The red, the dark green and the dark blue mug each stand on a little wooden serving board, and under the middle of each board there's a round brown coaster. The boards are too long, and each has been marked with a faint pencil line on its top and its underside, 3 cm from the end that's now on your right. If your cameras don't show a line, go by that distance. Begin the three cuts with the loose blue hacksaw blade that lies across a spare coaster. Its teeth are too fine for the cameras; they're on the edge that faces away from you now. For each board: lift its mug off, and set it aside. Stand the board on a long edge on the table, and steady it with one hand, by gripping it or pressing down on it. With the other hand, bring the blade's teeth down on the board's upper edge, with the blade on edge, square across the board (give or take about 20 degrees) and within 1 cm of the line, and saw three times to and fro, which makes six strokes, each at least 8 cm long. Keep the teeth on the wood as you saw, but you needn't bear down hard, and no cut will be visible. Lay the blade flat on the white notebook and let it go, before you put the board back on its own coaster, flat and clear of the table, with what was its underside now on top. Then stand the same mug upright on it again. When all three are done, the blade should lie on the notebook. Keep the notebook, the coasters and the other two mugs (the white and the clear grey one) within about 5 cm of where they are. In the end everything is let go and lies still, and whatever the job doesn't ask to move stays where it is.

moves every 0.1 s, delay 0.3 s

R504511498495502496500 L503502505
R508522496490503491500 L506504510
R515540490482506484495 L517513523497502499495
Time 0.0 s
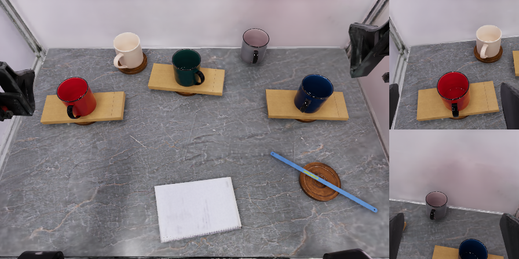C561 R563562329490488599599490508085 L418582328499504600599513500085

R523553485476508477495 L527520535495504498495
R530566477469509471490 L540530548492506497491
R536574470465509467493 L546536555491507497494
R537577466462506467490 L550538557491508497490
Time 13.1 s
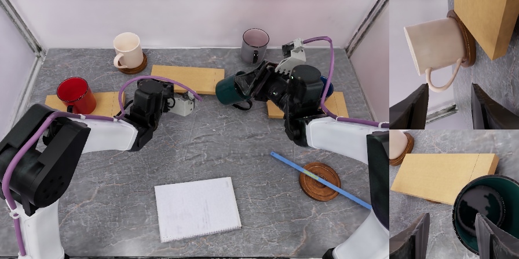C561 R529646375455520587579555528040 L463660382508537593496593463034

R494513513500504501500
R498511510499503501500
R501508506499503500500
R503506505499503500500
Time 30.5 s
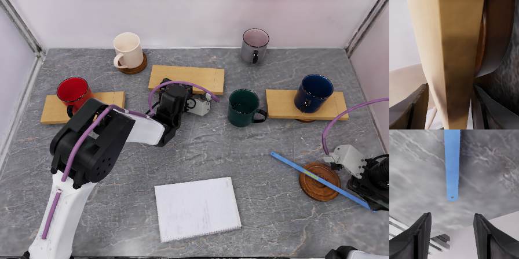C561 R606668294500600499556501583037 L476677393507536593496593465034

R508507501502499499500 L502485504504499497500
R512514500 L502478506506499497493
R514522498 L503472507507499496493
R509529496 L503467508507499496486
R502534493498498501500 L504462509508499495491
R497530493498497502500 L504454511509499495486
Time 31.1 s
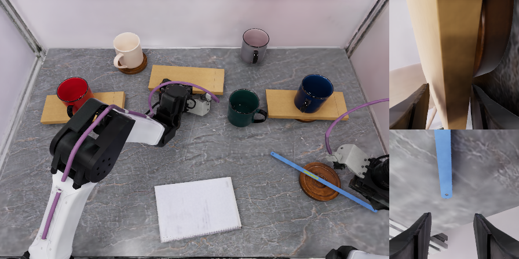C561 R609668295501600502557498582037 L476677393507536593496593465030

R496526494498498502500 L505452512509499495488
R496520494498497502500 L505446513509499494487
R496518493497498502500 L505441513509499494490
R495514492497498502500 L505432511508500495484
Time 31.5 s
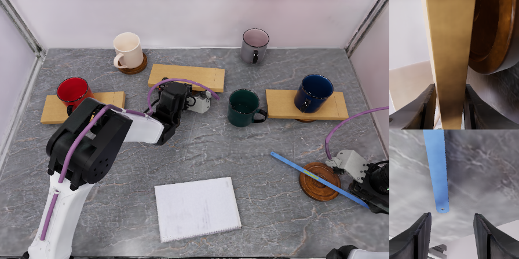C561 R610675294501600502557498582037 L476673393507534594497594466019

R495513492497498502500 L505420509509500494485
R495512492497498502500 L499416499504501496485
R495511491497498503500 L494414489501503498490
R494511491496498503500 L484423472493505502490
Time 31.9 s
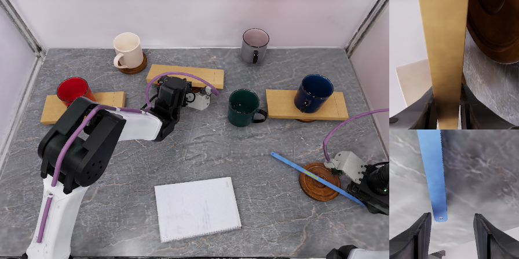C561 R611677294502600502557497582037 L475669392506537593495593463016

R494511491496498503500 L474438456486507505490
R494510493497498502500 L467455445479508508490
R497506496 L465467439475508509490
R499502499 L464473437473509509490
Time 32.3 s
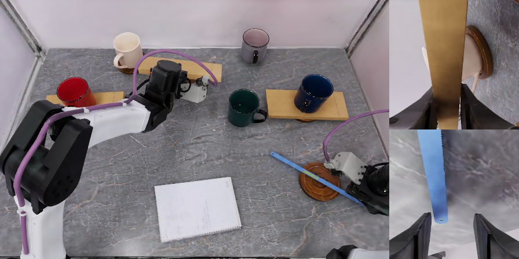C561 R610678293501600501557498582037 L471651386506545589491589456016

L464475434472509509490
L464476432471509507490
L464473432470509506490
L467466436472508504490
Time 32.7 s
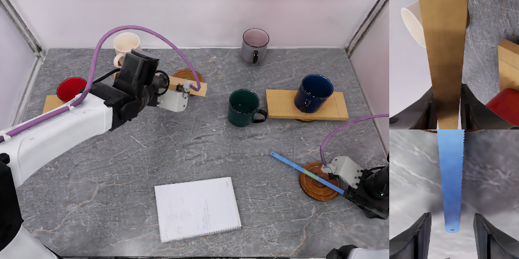C561 R609680292500600499556501583037 L458641367505567574481574435016

L469460440474508502490
L470465452479509499490
L469473463483509498490
L464492485489509498490
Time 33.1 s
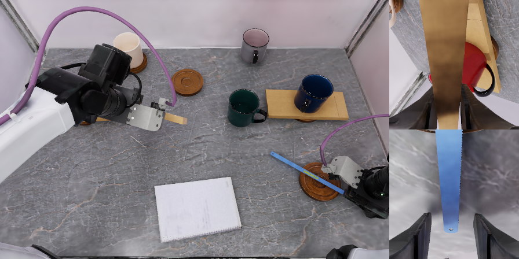C561 R610680292500600499556501583037 L446636345502587549473548416016

L461504503495508498490
L459519517498507498490
L457531522498506499490
L468537523495505500490
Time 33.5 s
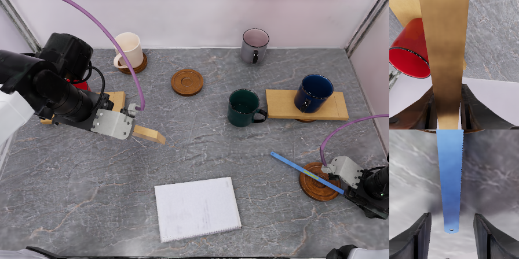C561 R609680292500600499556501583037 L432631334503595531471530409016

L478540524491504501490
L495543520486504501490
L503543513482503501490
L508531509484503501490
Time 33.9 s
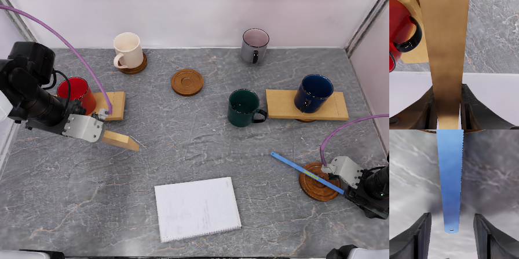C561 R609680292500600499556501583037 L415641334500598522473521406016

L508518508488503500490
L507505507494502500490
L507498505498502499490
L506496505
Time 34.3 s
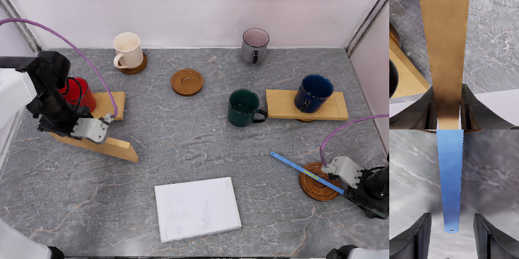C561 R609680292500600499556501583037 L413656336499600502472502404016

L506495506
L506495506
L506495506
L505496506
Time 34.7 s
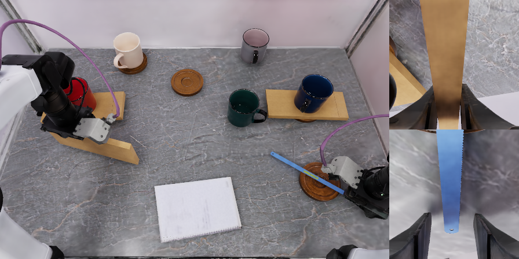C561 R609680292500600499556501583037 L414658336498600499472499404016

L504499504
L503502501
L502502499
hold
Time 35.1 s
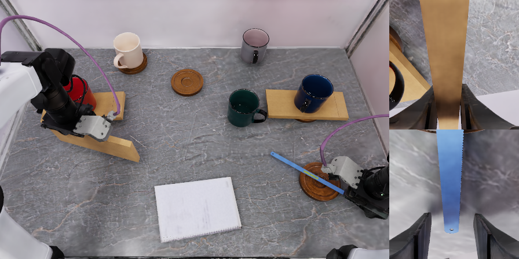C561 R609680292500600499556501583037 L414656337498600500471500404016

hold
hold
hold
hold
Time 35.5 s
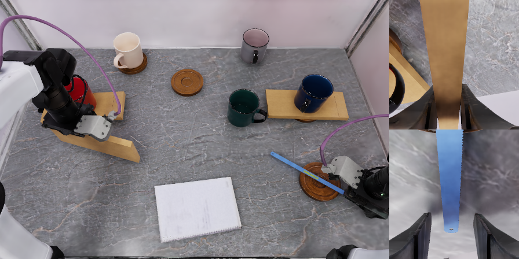C561 R610680292500600499556501583037 L415657337499600499471499404016

hold
hold
hold
R500500500500500500464 L500501502
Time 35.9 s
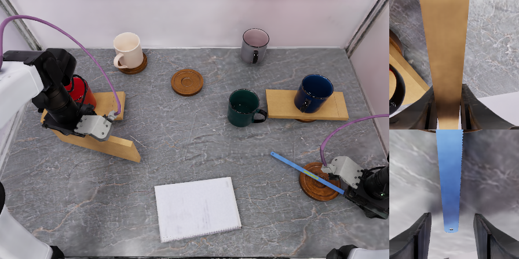C561 R610680292500600499556501583037 L415657337499600499471499404016

R500500500500500500464 L500501502
R498495497499500501477 L500503503501500501490
R496491495497500502490 L500505503
R494481495498503502490 L500508503
R492471496499505502490 L499511503501500502490
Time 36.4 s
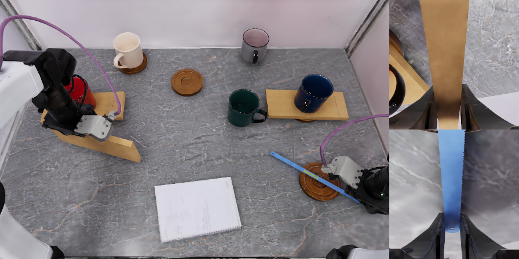C561 R610680292500600499556501583012 L415657337499600499471499404016

R483463502505513499490 L499514502
R473459507510519497490 L499516500
R450465509517526498490 L498518498500500503490
R434472508521532500490 L497518498500499503490
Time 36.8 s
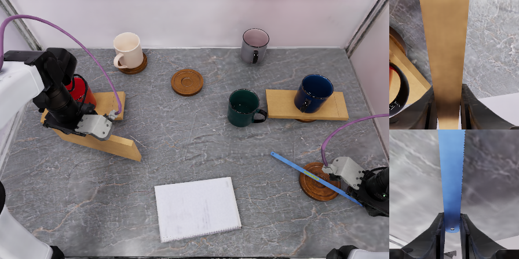C561 R608675290499600498558502582012 L415657338499600500471500404016

R420481506525535506490 L497518498500499503490
R414487504527537512490 L496516499500499504490
R413488508528537518490 L496516499500499504490
R414486513529537523490 L496515497500499504490
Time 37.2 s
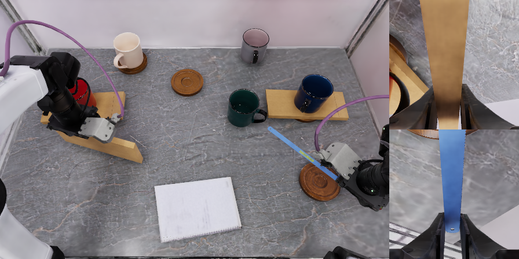C561 R594664293506598518570482570012 L416660338499600500470500405016

R411482518528535530490 L495514496499499504490
R407478523529532536490 L495512496499499504490
R401473525526529544490 L494509497499498504490
R399470526524525550490 L494509497499498504490
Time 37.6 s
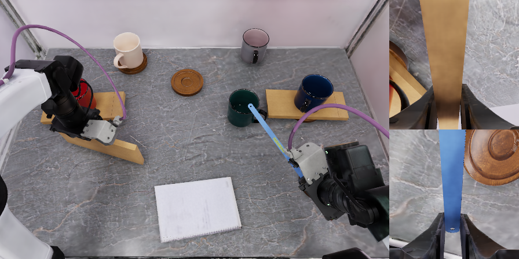C561 R567660292498591542584479551012 L416663338499600501469500405016

R396464525518521556490 L494509496499498503490
R393460523515516560490 L495509496499498503490
R390453519509510564490 L495509496499498503490
R389449516504504567490 L495508496499498503490
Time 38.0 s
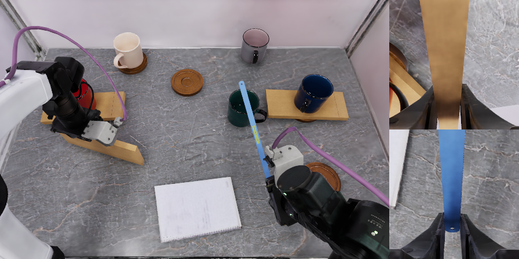C561 R538656293475576560593503536012 L416663338499600501469501405016

R391444512498499569490 L495508496499498503490
R391438507494493571490 L496508496499498503490
R393438501488486570490 L496508496499498503490
R395436496484482570490 L496509496499498503490
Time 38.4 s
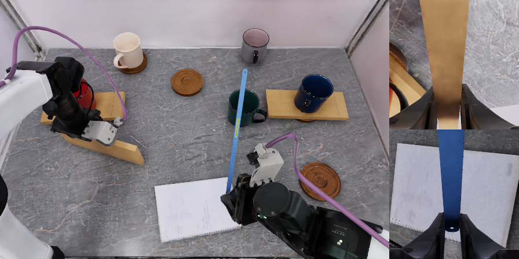C561 R510652294448555565584546529012 L416663338499600501469501405016

R398445496479478566490 L496508496499498502490
R401451497475476562490 L496508496499498502490
R410454507478478554490 L496509496499498502490
R420452515483481547490 L496508496
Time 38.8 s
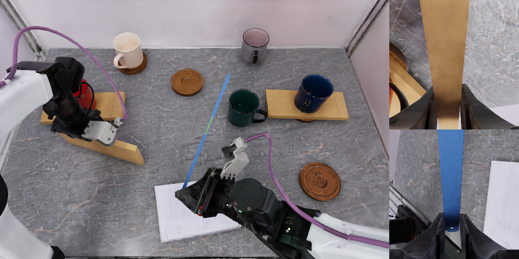C561 R485650295424535555553582520012 L416663338498600501469501405016

R445454524493487535490 L496508496
R462462530499491525490 L496508496499498502490
R474474533503495517490 L496508496499498502490
R479484536504496512490 L496508496499498502490
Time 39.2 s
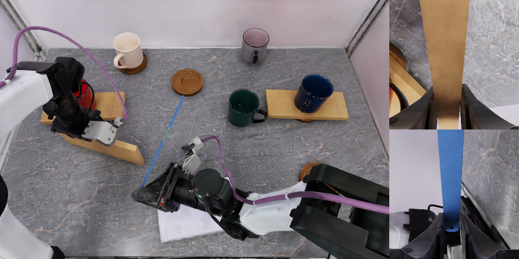C561 R460654297408520535520598497012 L416663338498600501469501405016

R482489532504497509490 L496508496499498502490
R484489530505497508490 L496509496499498502490
R487488522505498507490 L496508496499498502490
R488488516505498507490 L496508496499498502490
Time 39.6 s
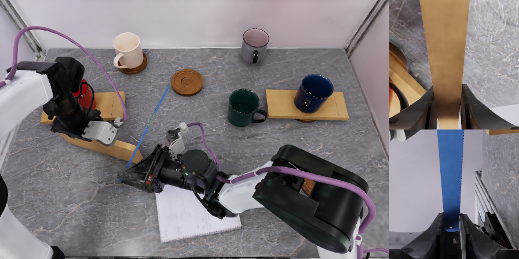C561 R452651308406510532509599494012 L416663338498600501469501405016

R491489509504498506490 L496508496498498502490
R492489505504498505490 L496508496499498502490
R494488503504498505490 L496508496499498502490
R494488503504498505490 L496508496499498502490
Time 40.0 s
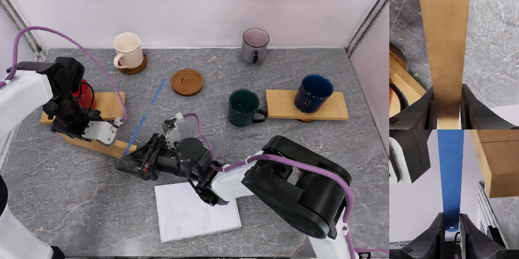C561 R449651314406508533506600495012 L416663338498600501469501405016

R494488504504498505490 L496508496499498502490
R494487504504498505490 L496508496499498502490
R495489503504499505490 L496508496499498502490
R498491502503499504490 L496509496499498502490
R499494500502500503490 L496508496499498502490
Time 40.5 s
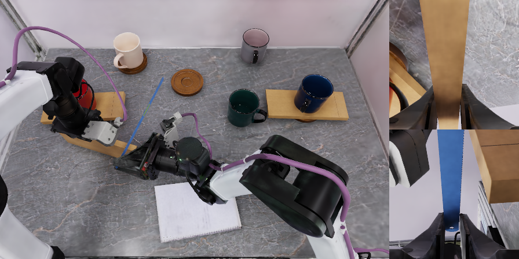C561 R448651315405507532506600496012 L416663338498600501469501405016

R500495500 L496508496498498502490
R500496501 L496508496498498502490
R500497501 L496508496499498502490
L496508496499498502490
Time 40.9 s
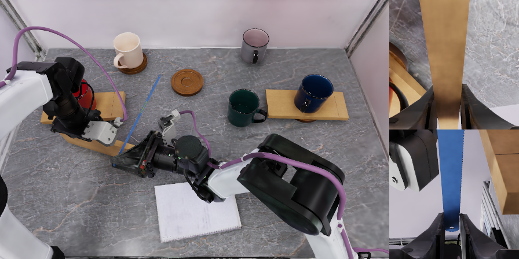C561 R447650315405503531503600498012 L416663338498600501469501405016

L496508496499498502490
L496508496498498502490
L496508496499498502490
R499503500 L496508496499498502490
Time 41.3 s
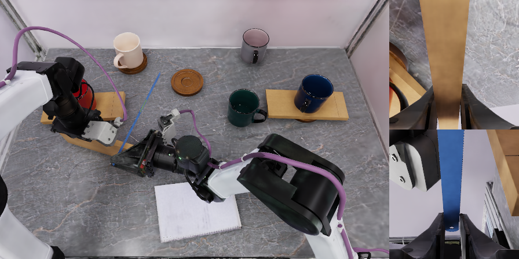C561 R447648315405502531501600499012 L416663338498600501469501405016

R497505500501502501490 L496508496498498502490
R496510499 L496508496499498502490
R495514497 L496508496499498502490
R497515497 L496508496499498502490
R496513496 L496508496499498502490
R497509496500501500490 L496508496498498502490
R497508496 L496509496498498502490
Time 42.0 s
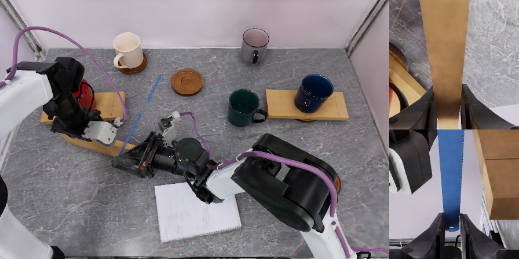C561 R447652316405502532502600499012 L416663338498600501469501405016

R497505496 L496508496499498502490
R497505496 L496508496499498502490
R497505496 L496508496499498502490
R497505496 L496509496498498502490
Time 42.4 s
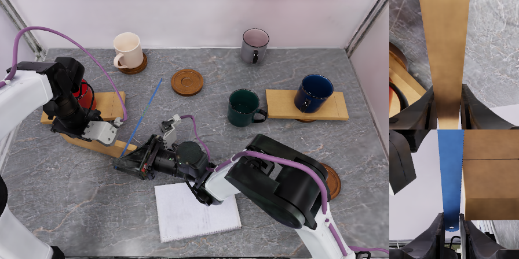C561 R447655316405501533501600499012 L416663338498600501469501405016

R497505496 L496508496498498502490
R497505496 L496508496499498502490
R498505497 L496508496499498502490
R499505498 L496508496
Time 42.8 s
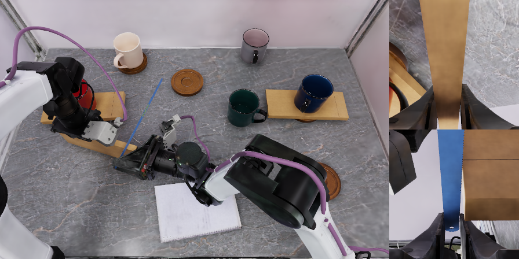C561 R447655316406501533500600499012 L416663338498600501469501405016

R500504500 L496508496498499502490
R500505500 L496508496498499502490
R500504500 L496508496498499502490
R500504500 L496508496498499502490
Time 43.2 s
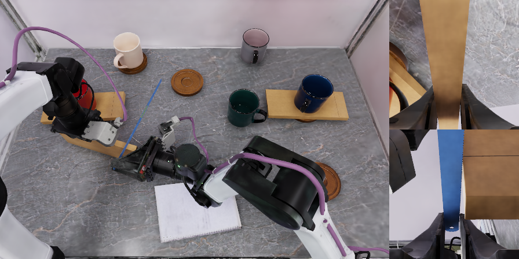C561 R446655315406500533500600499012 L416663338498600502469501405016

R501504499 L496508496498499502490
R501504500 L496508496498499502490
R501504500 L496508496498499502490
R501504500 L496508496498498502490
R501504499 L496508496498499502490
R501504499 L496508496498499502490
R501504500 L496508496498499502490
R501504500 L496508496498499502490
R501504500 L496508496498498502490
R501504500 L496508496498499502490
R501504500 L496508496498499502490
R501504500 L496508496498499502490
R501504500 L496508496498499502490
R499500498 L496508496498498502490
R498496496499502499490 L496508496498498502490
R493496483499503499490 L496508496498499502490
R487495469500503499490 L496508496498499502490
R483496455 L496508496498498502490
R482497447 L496508496498499502490
R483497449 L496508496498499502490
R486496452500501500490 L496508496498499502490
R490495463499500501490 L496508496498499502490
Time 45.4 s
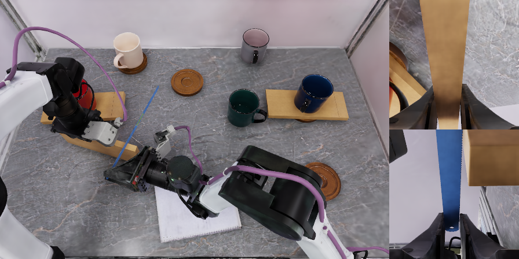C561 R442655306406502535501600499012 L416663338498600502469501405016

R494493471499499501490 L496508496498499502490
R501492489499498502490 L496508496498499502490
R506492500498498502490 L496508496498499502490
R512492515498497502490 L496508496498499502490
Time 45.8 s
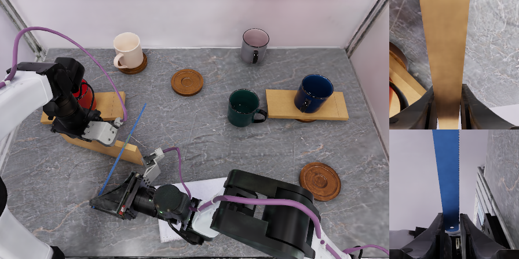C561 R437657291406503533503600501012 L416663338498600502469501405016

R517492527498496501490 L496508496498499502490
R522492541498497501490 L496508496498499502490
R524492550 L496508496498499502490
R522491550497500502490 L496508496498498502490
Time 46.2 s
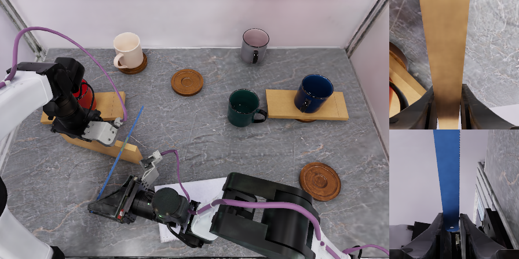C561 R437657290405503531503600501012 L416663338498600502469501405016

R519490548497501502490 L496508496498498502490
R514492539498502502490 L496508496498499502490
R510493530 L496508496498499502490
R503494513499502501490 L496508496498499502490
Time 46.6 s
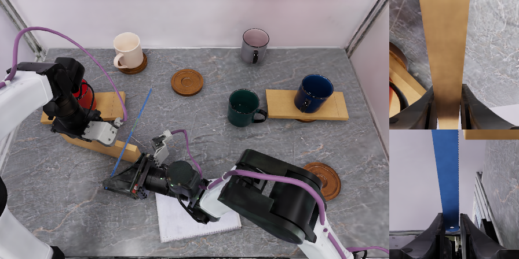C561 R443656305405503530503600501012 L416663338498600502469501405016

R498494502500503502490 L496508496498499502490
R491494486500503502490 L496508496498499502490
R487494474500504502490 L496508496498499502490
R483495459500503502490 L496508496498499502490
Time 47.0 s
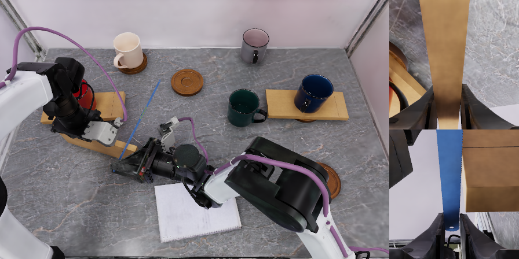C561 R446655314405503533503600499012 L416663338498600502469501405016

R482495450 L496508496498499502490
R484495449 L496508496498499502490
R486495452499500501490 L496508496498499502490
R490494463 L496508496498498502490
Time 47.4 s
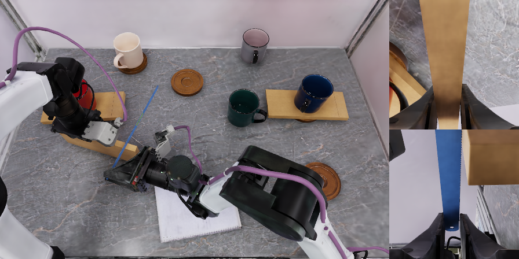C561 R442655306406503535503600500012 L416663338498600502469501405016

R494493472499499502490 L496508496498498502490
R501491489499498502490 L496508496498499502490
R506491500498497502490 L496508496498499502490
R512492516498497502490 L496508496498499502490
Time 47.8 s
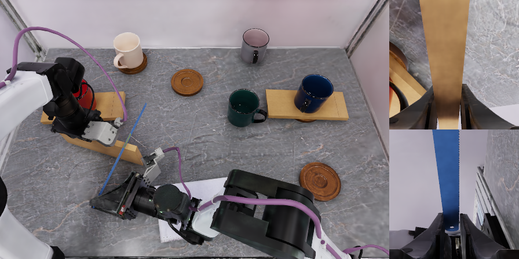C561 R437657291406503533504600501012 L416663338498600502469501405016

R517492527498496502490 L496508496498499502490
R522492541498498502490 L496508496498499502490
R524492549 L496508496498498502490
R522491550 L496508496498498502490
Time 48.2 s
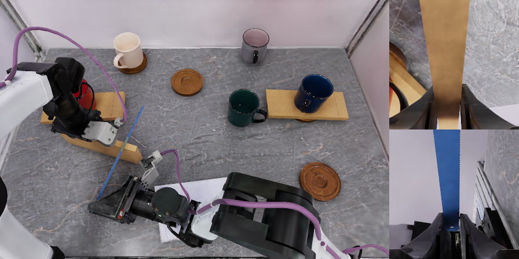C561 R437657290405503531504600501012 L416663338498600502469501405016

R519491548498500501490 L496508496498499502490
R514492539498501501490 L496508496498499502490
R510494530498502501490 L496508496498499502490
R503494512499502502490 L496508496498499502490
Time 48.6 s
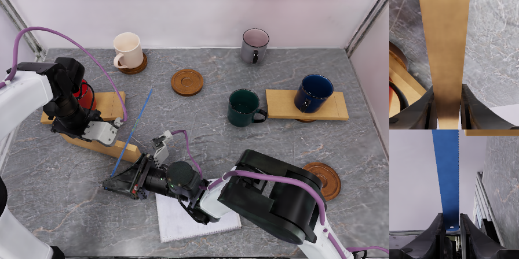C561 R443656305405502530503600501012 L416663338498600502469501405016

R498494502500503502490 L496508496498498502490
R491494486500503502490 L496508496498498502490
R487494474500504502490 L496508496498499502490
R482495459500503502490 L496508496498499502490
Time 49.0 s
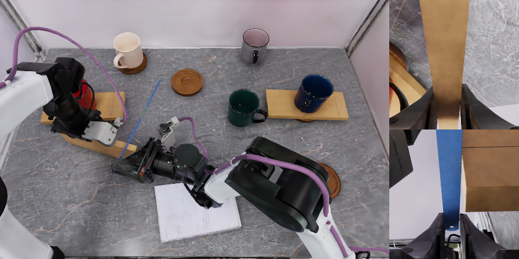C561 R446655314405503532503600499012 L416663338498600502469501405016

R482495450 L496508496498499502490
R483495449 L496508496498499502490
R486495452499501501490 L496508496498498502490
R491494463499500501490 L496508496498499502490
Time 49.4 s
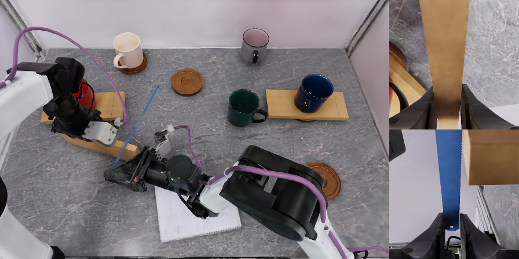C561 R442655306406503535503600500012 L416663338498600502469501405016

R495493472499499502490 L496508496498499502490
R501491489499498502490 L496508496498499502490
R506491500498498502490 L496508496498499502490
R512491515498497502490 L496508496498498502490
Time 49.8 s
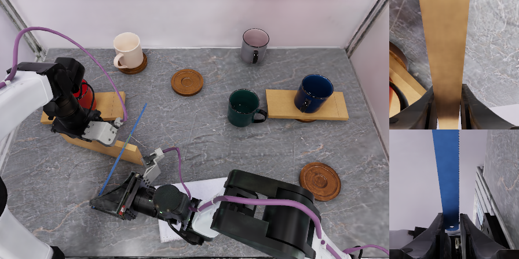C561 R437657291406504533504600501012 L416663338498600502469501405016

R517491528498497502490 L496508496498498502490
R521491541498497502490 L496508496498499502490
R523491550498499502490 L496508496
R522490550498500502490 L496508496498499502490
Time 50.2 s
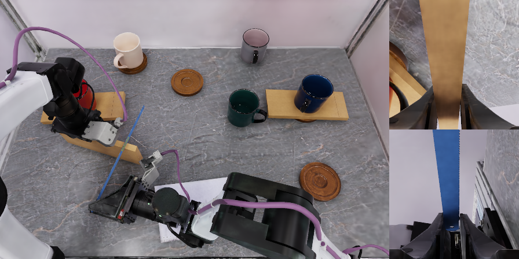C561 R437657290405504531504600501012 L416663338498600502469501405016

R519490549498501502490 L496508496498498502490
R513494537 L496508496498498502490
R508498527498502502490 L496508496498499502490
R503499513 L496508496498499502490
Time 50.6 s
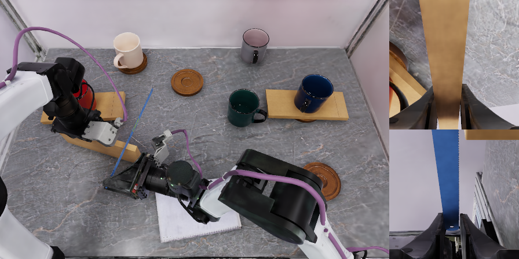C561 R443656305405503531503600501012 L416663338498600502469501405016

R501500506 L496508496
R500500504 L496508496498498502490
R500500503 L496508496498498502490
R500500503 L496508496
